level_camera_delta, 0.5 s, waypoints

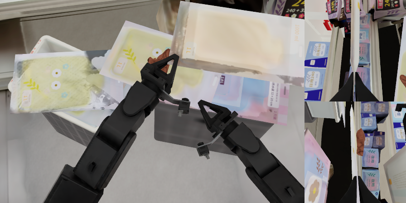R 136 957 369, -69 -2 73, 0 -100 -3, 1. L 54 816 433, 59 -3 81, 4 100 1, 1. Camera 1542, 0 93 37, 100 0 0

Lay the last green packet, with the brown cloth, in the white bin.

R286502463499511502499 L500500500500500500499
